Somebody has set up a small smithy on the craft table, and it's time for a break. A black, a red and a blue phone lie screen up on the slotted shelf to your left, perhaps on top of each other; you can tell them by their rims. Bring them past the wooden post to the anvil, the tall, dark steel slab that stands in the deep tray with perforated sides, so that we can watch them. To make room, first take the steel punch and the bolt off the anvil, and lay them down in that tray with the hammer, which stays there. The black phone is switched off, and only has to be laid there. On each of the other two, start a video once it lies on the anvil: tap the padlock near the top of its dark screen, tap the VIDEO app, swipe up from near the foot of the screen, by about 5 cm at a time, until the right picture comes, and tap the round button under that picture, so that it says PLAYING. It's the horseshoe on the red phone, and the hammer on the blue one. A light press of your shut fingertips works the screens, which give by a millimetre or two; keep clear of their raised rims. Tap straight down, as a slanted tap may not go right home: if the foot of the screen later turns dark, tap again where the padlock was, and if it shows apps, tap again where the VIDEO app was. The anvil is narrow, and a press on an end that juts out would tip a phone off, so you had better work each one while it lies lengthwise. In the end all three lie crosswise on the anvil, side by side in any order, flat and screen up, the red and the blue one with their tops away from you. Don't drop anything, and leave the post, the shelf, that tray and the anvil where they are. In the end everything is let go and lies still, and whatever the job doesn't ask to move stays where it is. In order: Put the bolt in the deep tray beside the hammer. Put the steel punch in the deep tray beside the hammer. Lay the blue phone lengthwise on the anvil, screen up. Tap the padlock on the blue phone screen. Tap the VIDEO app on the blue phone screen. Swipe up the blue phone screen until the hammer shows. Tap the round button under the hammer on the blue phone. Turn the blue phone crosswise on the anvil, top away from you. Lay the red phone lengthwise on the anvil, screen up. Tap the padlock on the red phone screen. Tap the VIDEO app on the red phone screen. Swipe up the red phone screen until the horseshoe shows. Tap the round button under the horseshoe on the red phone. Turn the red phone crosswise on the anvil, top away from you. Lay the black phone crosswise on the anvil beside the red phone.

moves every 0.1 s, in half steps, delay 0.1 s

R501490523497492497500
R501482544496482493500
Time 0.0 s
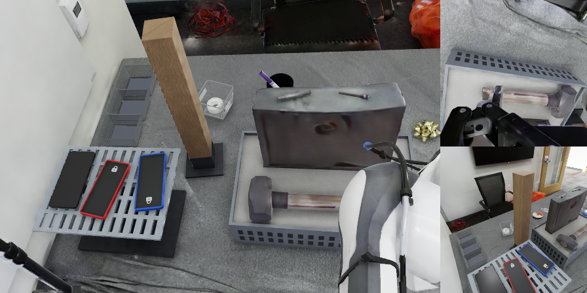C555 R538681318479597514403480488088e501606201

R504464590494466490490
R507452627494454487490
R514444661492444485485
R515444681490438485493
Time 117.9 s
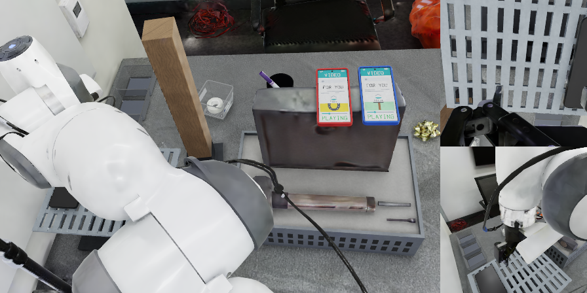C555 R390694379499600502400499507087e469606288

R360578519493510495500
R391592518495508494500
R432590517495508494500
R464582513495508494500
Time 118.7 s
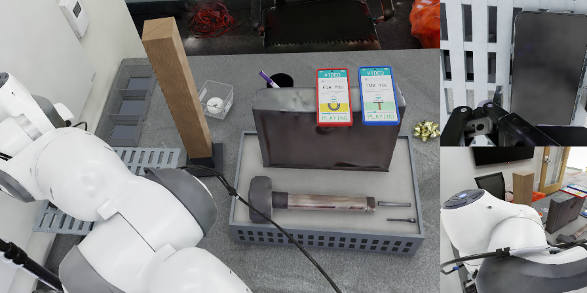C555 R367717382499600499400499509087e452627299

R494516502500506497500
R496510501500506497500
R497506500500506497500
R497504500500506497500
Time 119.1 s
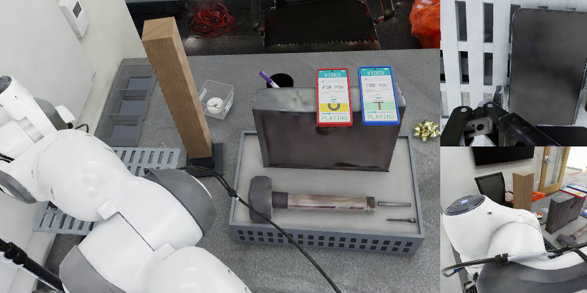C555 R367719382499600500400499509087e452628300

R499504498499506496500
R499504498499506496500
R499504498499506496500
hold
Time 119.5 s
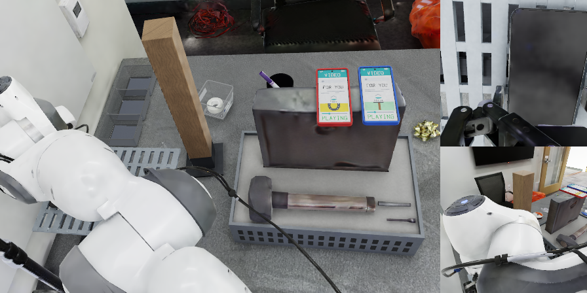C555 R366719382499600500401499510087e452628300

hold
hold
hold
hold
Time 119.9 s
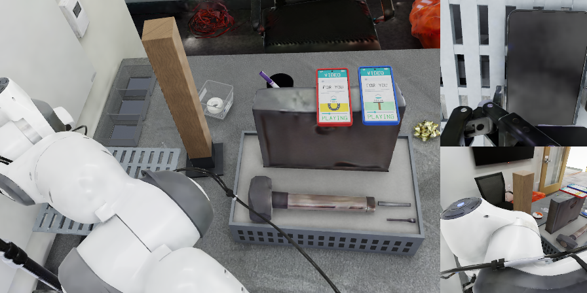C555 R366720382500600500401500512087e451629300

hold
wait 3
R500506497
R500512497498498501500
R500516497
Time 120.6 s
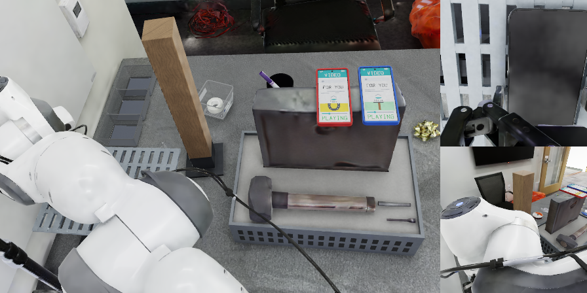C555 R366720382501600500401501512087e450629300

R499520498
R499514498
R497510500
R496504501503498503477
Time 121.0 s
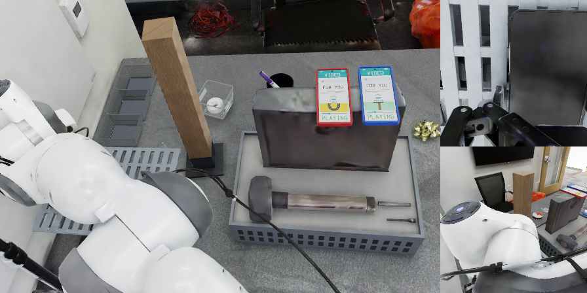C555 R367722382502600499401502512087e450630300

R496504501503498503477
R497506500501498502481
R500508500501498502485
R500508500500498503485
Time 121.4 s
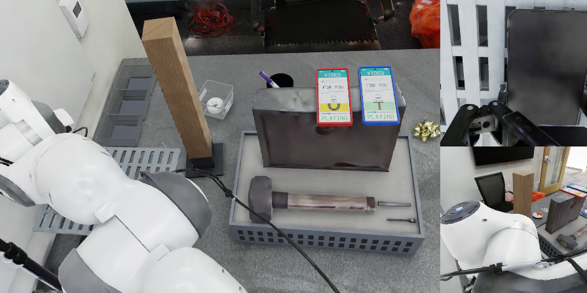C555 R366721382501600499401501511079e450630300

R501508502500498503485
R501508502
R500508500
R500508500
R501508502
R501486502
R500464500
R500446500
R501428502
R502432499
R505446496
R506462495
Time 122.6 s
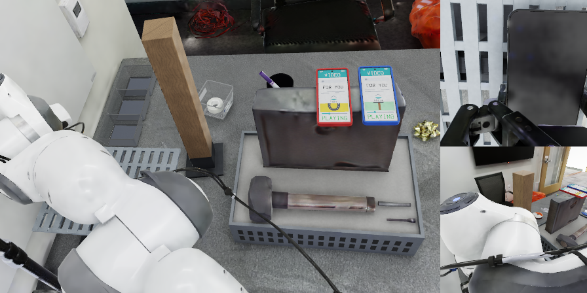C555 R365716383500600500401500512079e450629300

R508472493
R506476495
R506476495
R505476496
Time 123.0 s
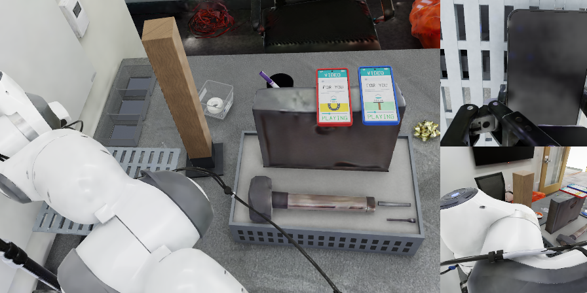C555 R366715383501600500401500512079e451628299

R503482497
R502488499
R500498497
R497502497
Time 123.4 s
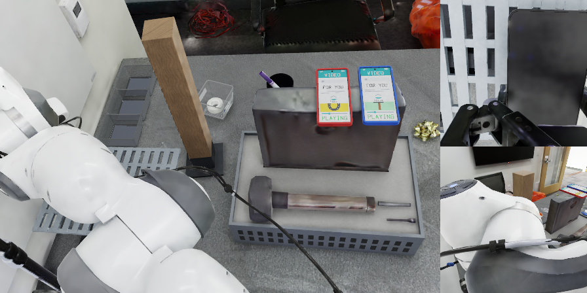C555 R367712383501600500401501511079e451627299

R497504497
R497504497
R497504497
R499504498
R499504498
R500504500
R500504500
R500504500
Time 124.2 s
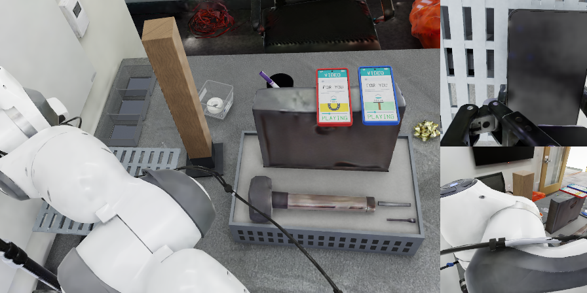C555 R366712382500600499401500510079e452627299

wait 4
R521492500
R543482497
R586462491
R620442485
R653426477
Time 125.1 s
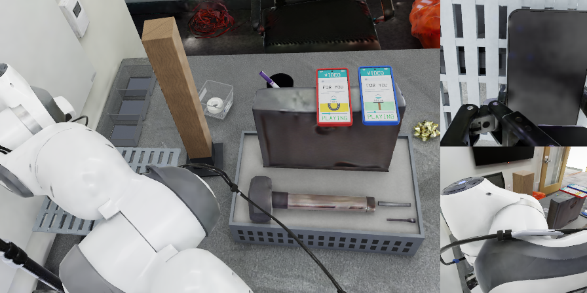C555 R372711383501600498401501511079e455623298

R675416469
R685416463
R688418457
R687420456
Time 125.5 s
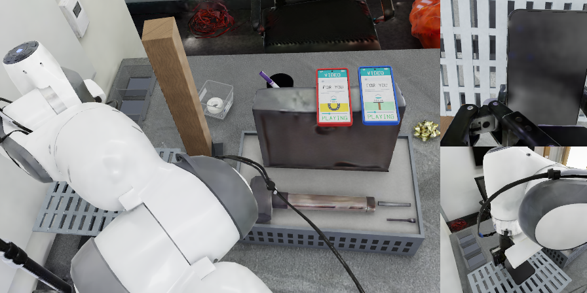C555 R395700382501600498401502511079e468608291

R683424454
R680424457
R676424458
R675424461
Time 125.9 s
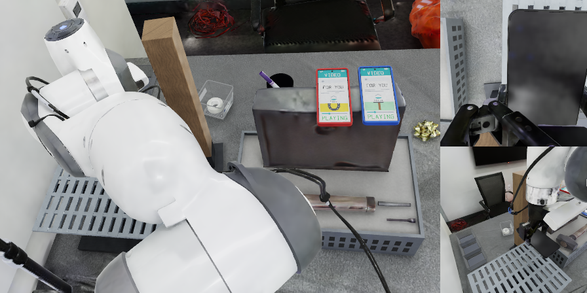C555 R422689379502600498401502511079e482597279

R675424463
R677428475
R679432486
R679440508
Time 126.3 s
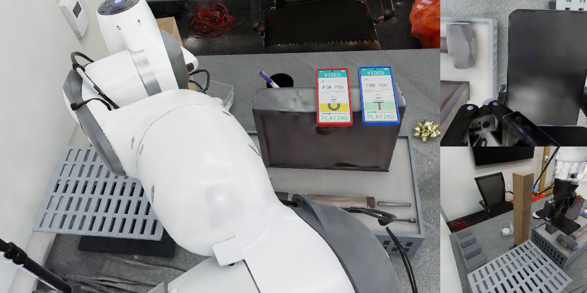C555 R448678376500600498401500511079e494591268

R677446526
R672458551
R668466571503496495490
R657474594502496493490
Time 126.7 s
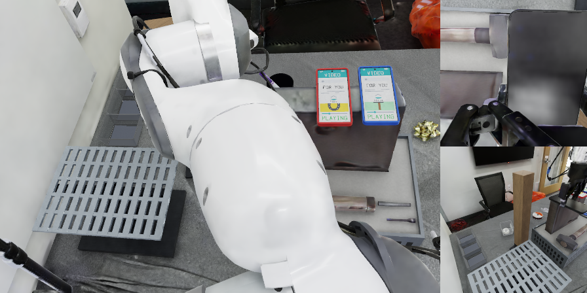C555 R474672380497600499401497511079e500590264

R648480615502498493490
R624506614499498493490
R602528607
R570548580
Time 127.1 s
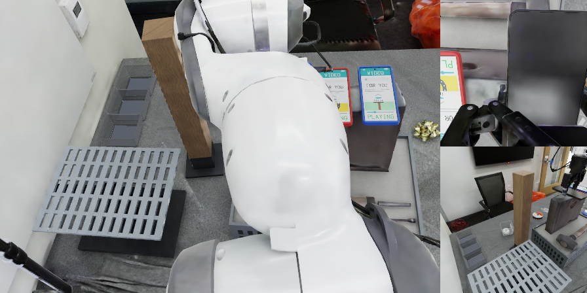C555 R497671393499600501401498511079e500592272

R546558558
R528548542
R519538531
R514522525
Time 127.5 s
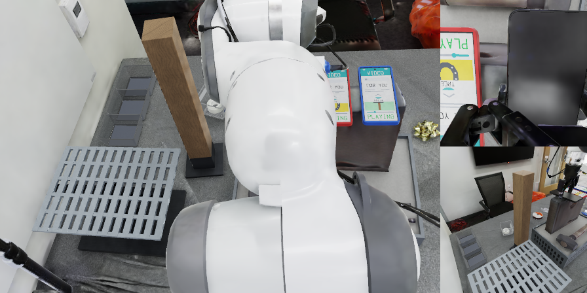C555 R504681399500600497401500510079e499595281

R513516521
R512506516
R510504515
R509504513
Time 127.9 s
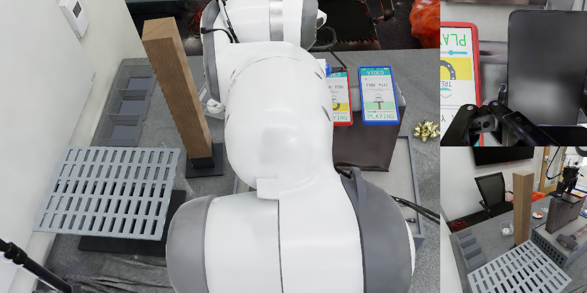C555 R505683400500600497401500510079e498596283

R509504513
R509504513
R509504511
R507504508
R504504505
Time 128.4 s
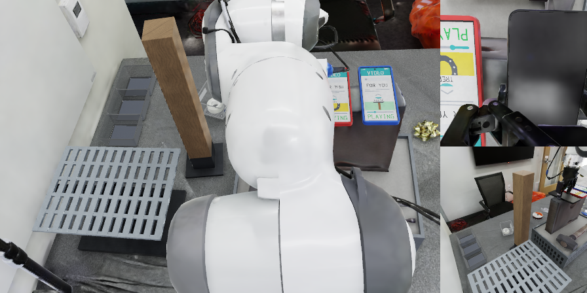C555 R505683401500600499401500510079e498596283

R501504502
R501504502
R501504502
R500504500500500500514
R500502500500500500510
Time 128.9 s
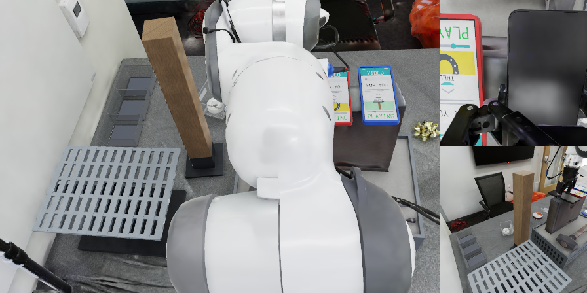C555 R506683401500600500401500510079e498596283

R500482500500500500510
R497458497
R505416496
R513382491
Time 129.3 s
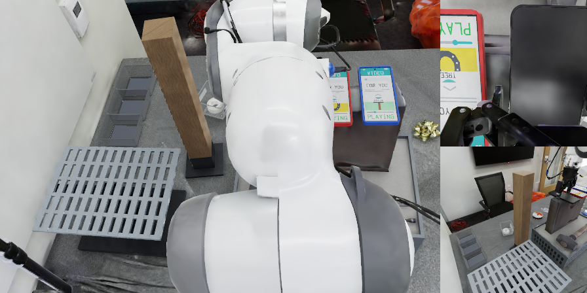C555 R507682402500600501401500511088e498596283

R541356486
R565342480
R578352477
R579366478
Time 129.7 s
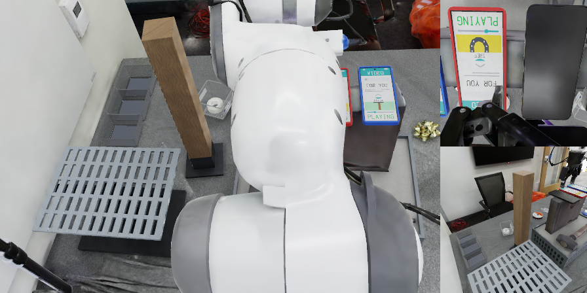C555 R513665403500600502401500510088e500596282

R561396481
R542420484494498500500
R520448490494498500500
R505470493494498500500
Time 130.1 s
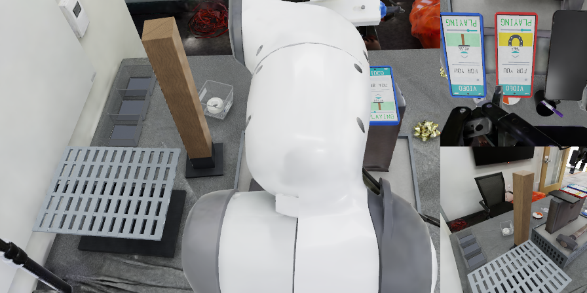C555 R523651401500600502401500510088e502595282

R498482494493498501500
R496486493493498501500
R496484493
R498482491
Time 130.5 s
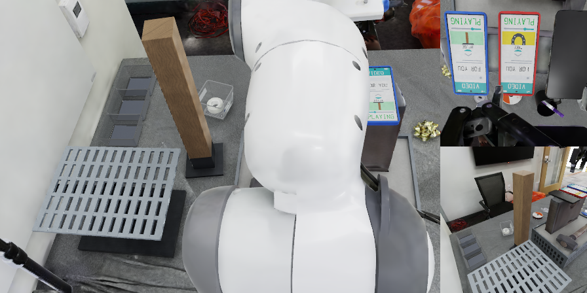C555 R524650401501600501400501509088e502596283

R498482491
R496488495
R496494498
hold
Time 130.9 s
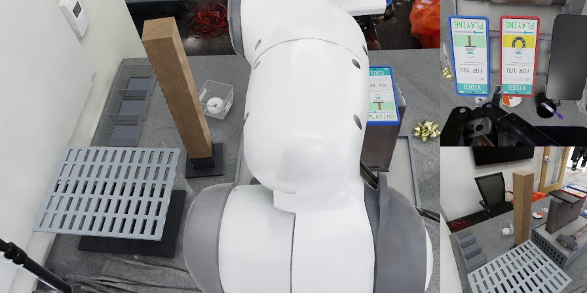C555 R524648400501600499400501509088e502596284

R497504500
R500504500
hold
hold
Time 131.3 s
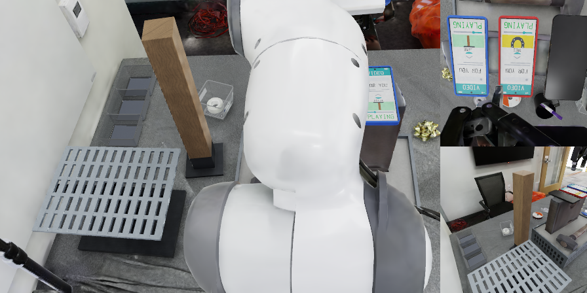C555 R524648400500600499400501509088e502597284

hold
hold
hold
hold
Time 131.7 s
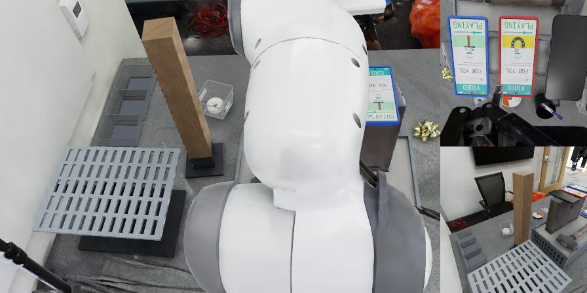C555 R524648400500600499400501509088e502597284

hold
hold
hold
hold
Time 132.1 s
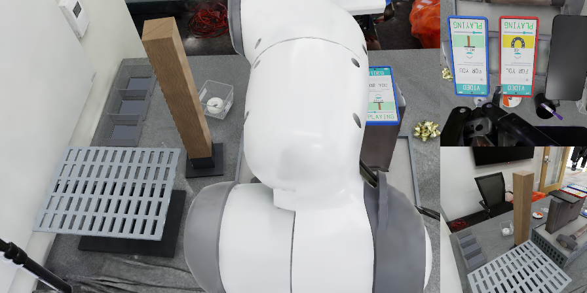C555 R524648400500600499400501509088e502597284

hold
hold
hold
hold
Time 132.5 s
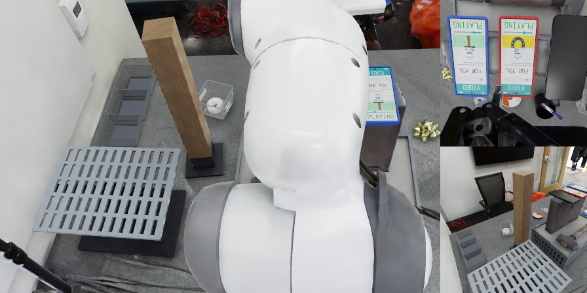C555 R524648400500600499400501509088e502597284

done
